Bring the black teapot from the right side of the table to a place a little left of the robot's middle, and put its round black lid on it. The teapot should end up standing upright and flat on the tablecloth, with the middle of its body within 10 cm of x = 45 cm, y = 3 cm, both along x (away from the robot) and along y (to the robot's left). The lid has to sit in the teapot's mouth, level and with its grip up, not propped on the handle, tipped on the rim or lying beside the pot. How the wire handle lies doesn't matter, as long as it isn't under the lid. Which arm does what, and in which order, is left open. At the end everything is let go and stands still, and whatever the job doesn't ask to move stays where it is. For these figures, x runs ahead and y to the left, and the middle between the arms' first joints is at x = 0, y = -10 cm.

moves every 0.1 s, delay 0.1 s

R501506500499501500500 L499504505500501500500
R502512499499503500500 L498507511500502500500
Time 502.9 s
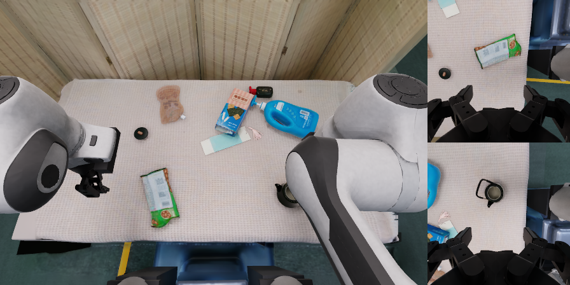C565 R553639291497600499496499400085e552556174 L427639293501600500500500400085e428555175

R505530498497506500491 L494518527500506500491
R507547498495510500491 L491529542500509500491
R510568497493514500484 L487541558499512500484
R512582496491517500490 L483549569497514501490
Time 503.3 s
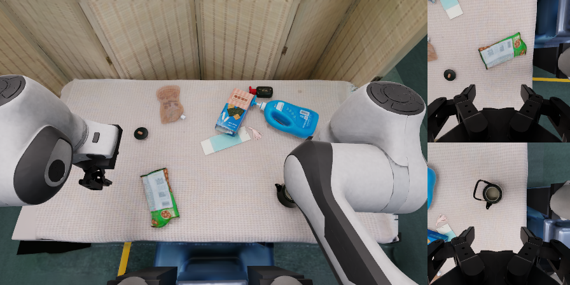C565 R555648291497600497489496401073e552554178 L426644301501600503494504400073e428552184

R513589495490518500484 L482554576496515501484
R513592495490519501490 L482556581496516501491
R511584496490518502486 L482557583497516501484
R509577497491517502493 L482557583497517502490
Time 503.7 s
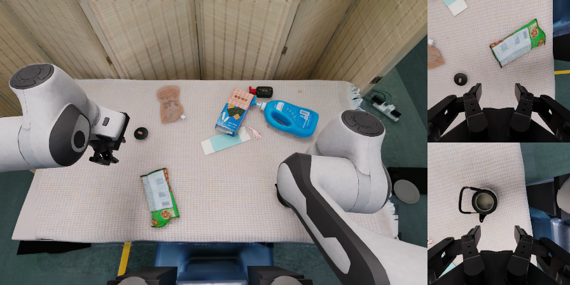C565 R559673289496599489473488404054e552549193 L421657321501600502480502402054e426548210

R507558499493513502493 L482557583498517501484
R505543501495510501500 L483557583498517501491
R503526502497507501500 L484561580499516500486
R501514503498505501500 L485564578499515500493
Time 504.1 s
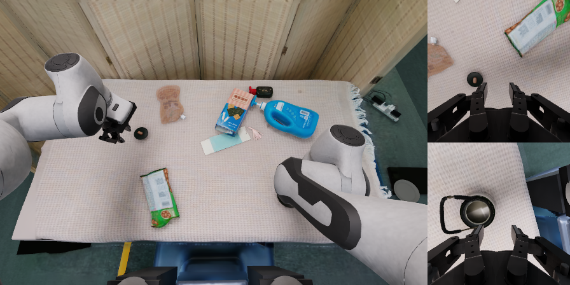C565 R560687287494598484464482408047e553547209 L417672343500600501464501407035e426553237

R500506504499504501500 L487566567499514500493
R500503504 L488566557499512500500
R501503503 L491555542499509499500
R501503502 L495542530500506499500
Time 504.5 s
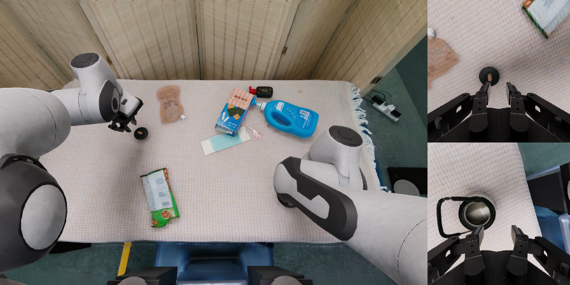C565 R560688288493598483463482409047e553547211 L413690358499600499453499412028e425563257

R501503502 L498525520501504498500
R500503502 L500512513501503498500
R500502501 L500504508
L500501506
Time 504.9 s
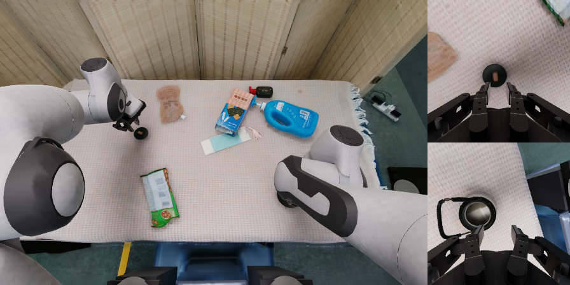C565 R560689288492598483461481410047e553547212 L412696362499600499450499413028e425568264

L501502504
L501503503
L501504502
L500504502
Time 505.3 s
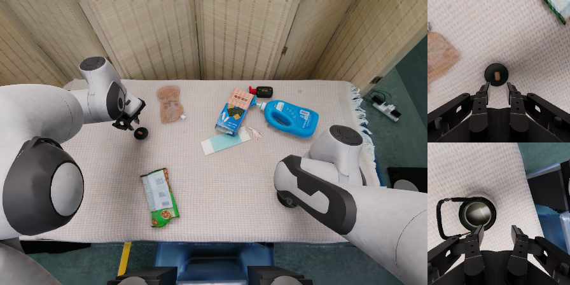C565 R560689288492598483461481410047e553547213 L413696362500600500449500414028e424568264

L500503502
L500502502
hold
hold
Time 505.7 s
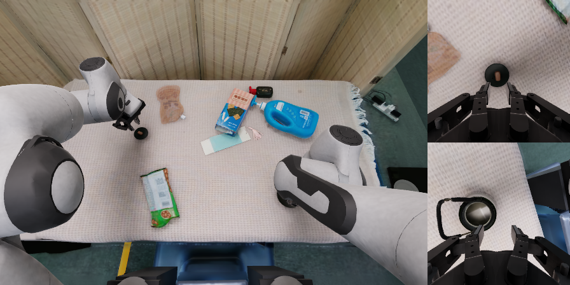C565 R560689288492598483461481410047e553547213 L413697363500600500449500414028e424569265

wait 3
R504504498 L501504499500497500500
R508508496 L501509499500495500500
R511520494 L502522498500492500500
R513532492 L502533498500490501500
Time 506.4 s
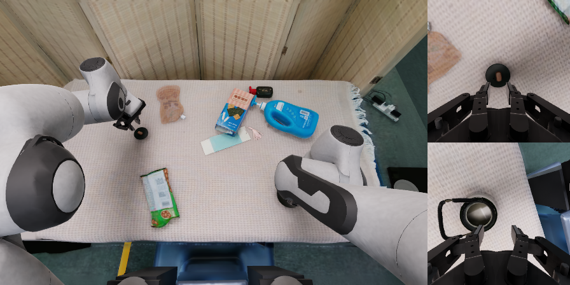C565 R562690289492598484460482410047e554548215 L413698363501600500451501413028e424570266

R510539492 L502536497500492501500
R507541494498497500500 L502534497500494501500
R503538496498497500500 L503526498500496501500
R502534498499497500500 L503517499500497501500
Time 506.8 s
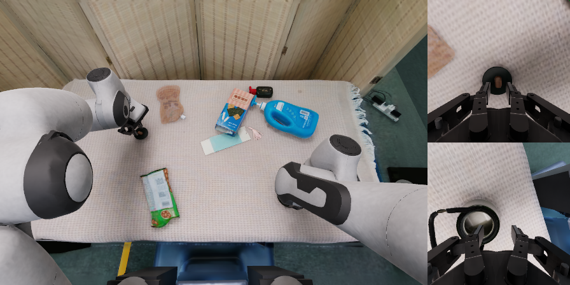C565 R564699287493598484459482410047e555549222 L413709362501600500455500411028e424574269

R501528499 L503510500500497501500
R500524499 L502505501500497501500
R499516500 L502502501500497501500
R499510500 L502501501
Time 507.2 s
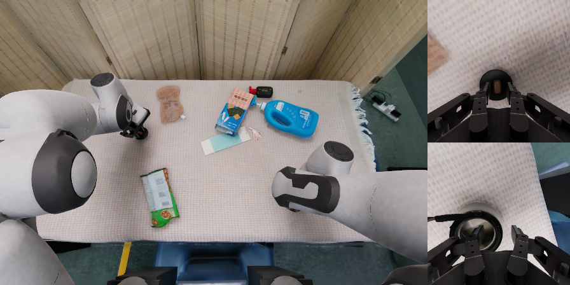C565 R564706286493598484459482410047e556550230 L413711362501600500456500410028e424576271

R498506501 L502500501
R498504502 L502500501
R498503502 L502500501
R498504502 L502500501
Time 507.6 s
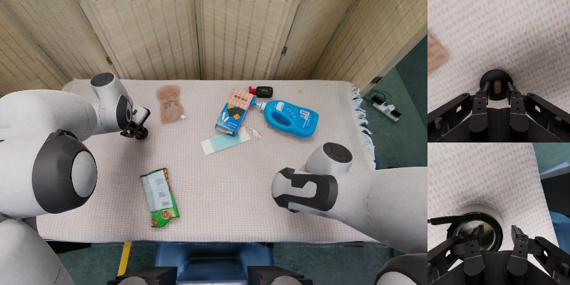C565 R564707286493598484460482410047e556550232 L413711362501600500457500410028e424576271

R498504501
R498503501
R498502501 L498501500
L497500500
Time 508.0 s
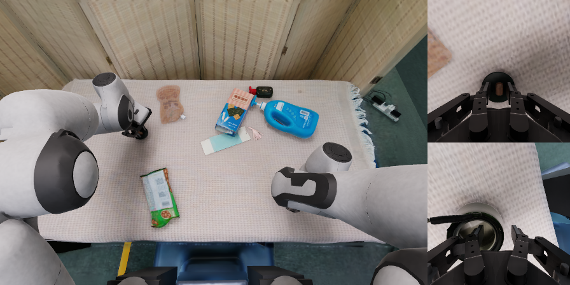C565 R564707287493598483461482410047e556551233 L414711363501600500458500409028e424576271

L497500500
L497500499
hold
hold
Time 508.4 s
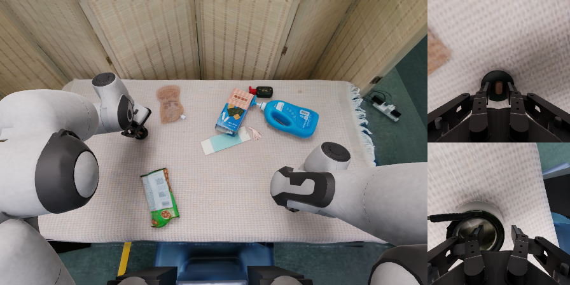C565 R564708287493598483462482409047e556551233 L413711363500600500458500409028e425576271

hold
hold
R501499499500501500460 L500500499500501500472
R501499499500501500460 L500500499500501500472
R501499499500501500460 L500500499500501500476
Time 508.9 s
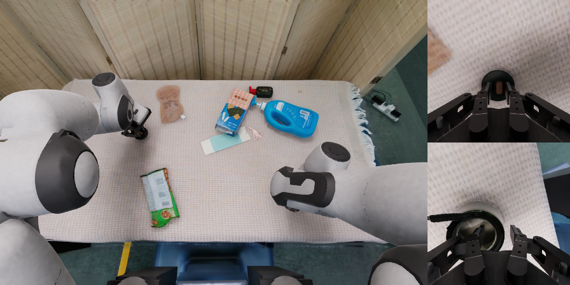C565 R564708287493598483462482410033e556551233 L413711363500600500458500409015e425576271

R501499499500500500467 L500501498500500500485
R501499499500500500476 L500501498500500500487
R501499500500500500484 L500501498500500500487
R501492500500500500484 L500495498500500500487
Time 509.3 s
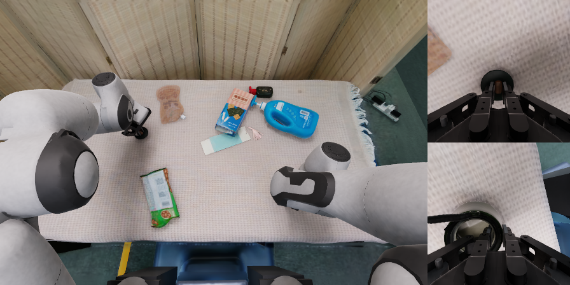C565 R564708287493598483461482410016e556551233 L413711363500600500458500409013e425576271

R500484500500500500484 L500490498
R496467501 L500475498
R491451503 L499460498
R488450505 L497447497
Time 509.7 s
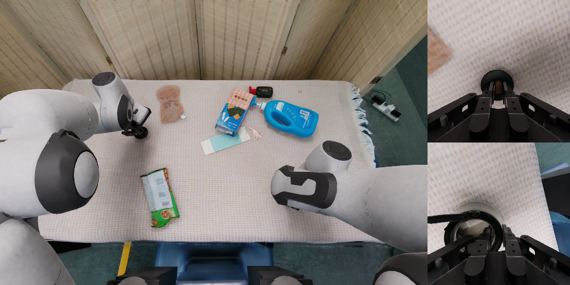C565 R563704287492598483462481410016e555550229 L413709364500600501457501410013e425574270

R485455506 L495438494
R488470502 L494446492
R493482499 L494457491
R497491496 L497474490
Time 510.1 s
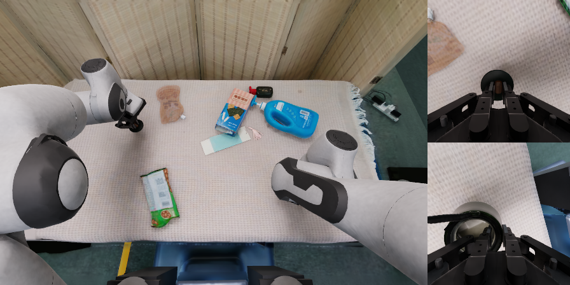C565 R559694290491598485462482409016e554548219 L411695365499600502458501409013e425570265

R500495495 L499486489
R500496495 L500492490
R500495496 L501493490
R500495497 L500492492
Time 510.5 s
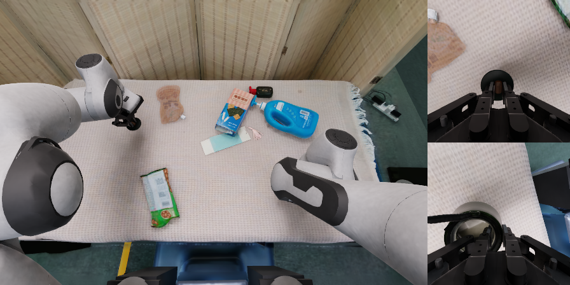C565 R559694289492598484462482410016e554548218 L411694364499600501458501409013e424568263

R500495498 L500491493
R500496499 L500491494
L500492495
L500495496
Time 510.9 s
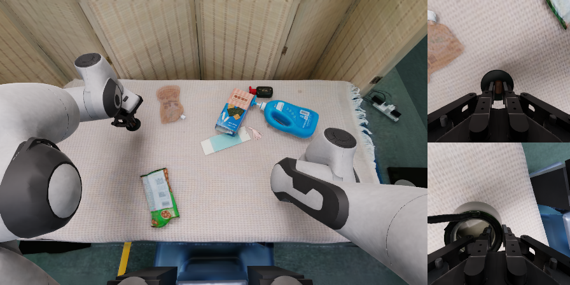C565 R559692289493598483461482410016e554548216 L411692363500600500458500409013e424567262

L501498498
L501501499
L501502500
L501502501
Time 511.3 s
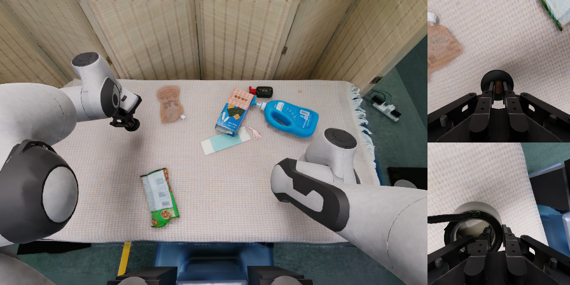C565 R559692288493598483461482410016e554548216 L411691362500600500458500409013e424566261

L501502502
L501501502
L500501502
L500501502
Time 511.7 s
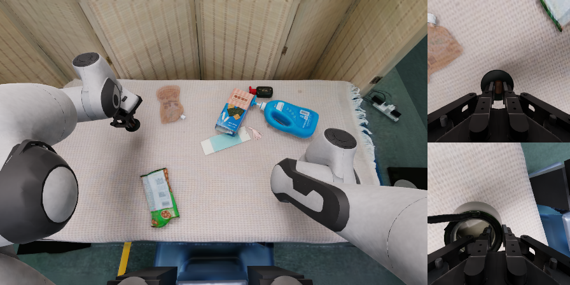C565 R559692288493598483462482410016e553548216 L411691362500600500458500409013e424566261

L499501502
L499501502
R494501503 L500501502
R487501505 L500501502
R468501511 L500501502
R451501516 L500501502
R432501523 L500501502
R420502527 L500501502
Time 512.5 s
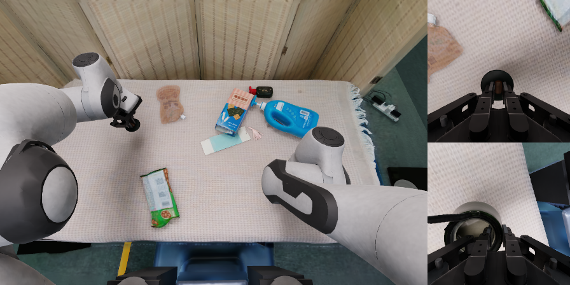C565 R549691290494598483462483409016e551548217 L411691362500600500458500409013e424566261

R414504530 L500501502
R413506531 L500501502
R413507532499502502490 L500501502
R413508533498502503490 L500501502
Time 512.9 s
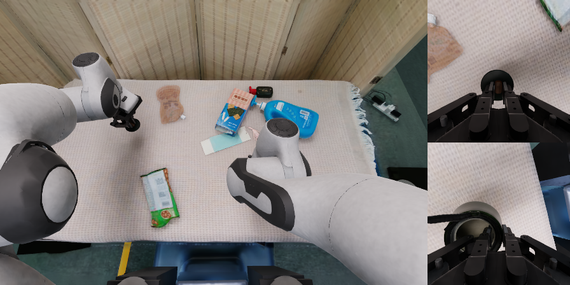C565 R524690297495599485463484409016e547549223 L411691362500600500458500409013e424566261

R413508533498503503490 L500501502
R412508533498503503490 L500501502
R412508533497502502490
R412508533497502502490
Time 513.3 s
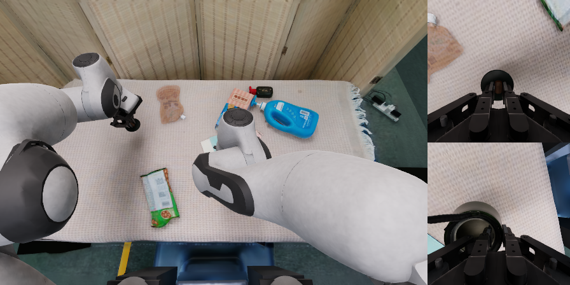C565 R498690305493599486462484409016e542552234 L411691362500600500458500409013e424566262

R414512533497501501490
R415515533497501500490
R427526529497501500490
R438536526497501500490
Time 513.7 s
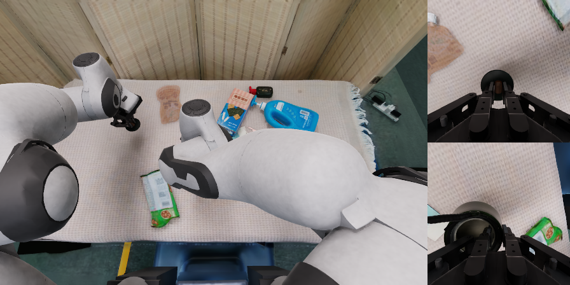C565 R473692312492599486462484409016e535558246 L411691362500600500458500409013e424567262

R459541520497501500490
R475541517
R488534515
R494527514
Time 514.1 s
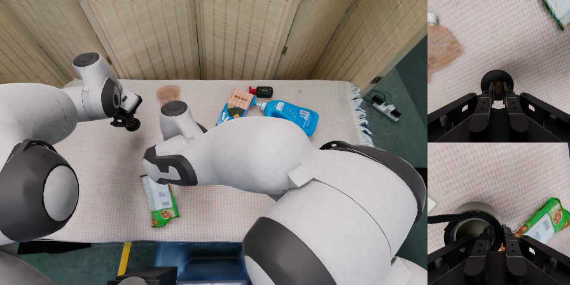C565 R464702314493598482462481409016e529566255 L411691362500600500458500409013e424567262

R496519512
R496514510
R496511509
R496510508
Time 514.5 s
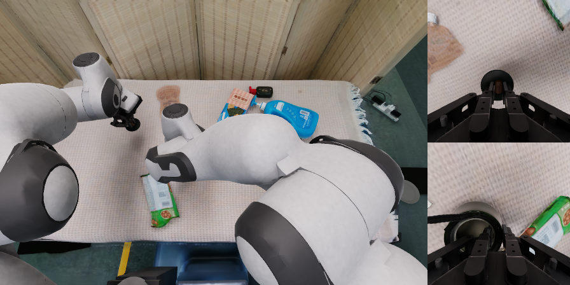C565 R464706315493598482462480410016e528568259 L411691362500600500458500409013e424567262

R496509508
R496508508
R497507508501501500530
R497506509501501500530
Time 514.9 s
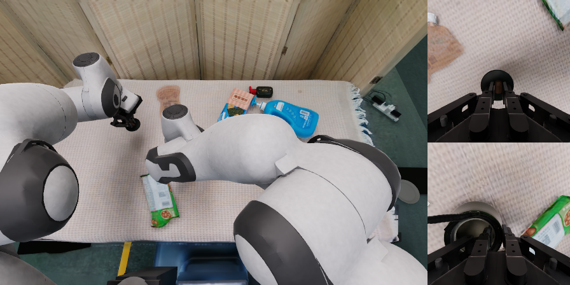C565 R463706315493598482462480410016e528569259 L411691362500600500458500409013e424567262

R497506509501501500528
R498507506501500500520
R499502503500500500511
R500494500
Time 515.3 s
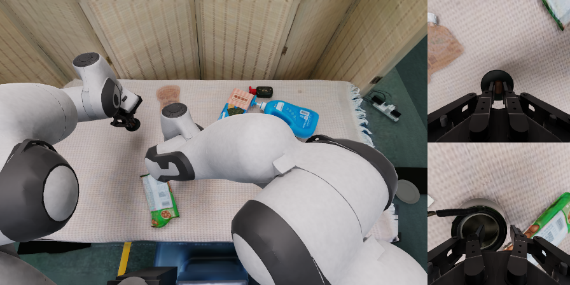C565 R463707317492598483461482410045e527569259 L411691362500600500458500409013e424567262

R500473500
R501453499
R509435496 L505498496
R517424493500500499500 L510496493
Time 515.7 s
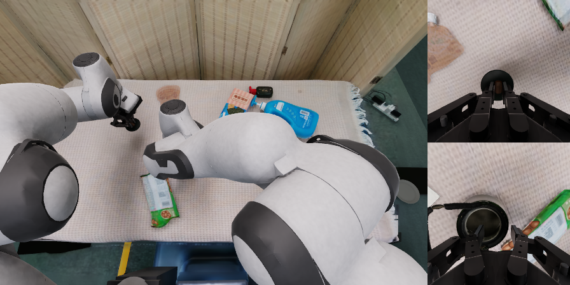C565 R462700320492598484462483409045e528567256 L411691362500600500458500409013e424566262

R539433490500501499500 L524490483
R559447487501501499500 L536485473
R580466484501500498500 L552481459
R592478481502499498500 L561477449
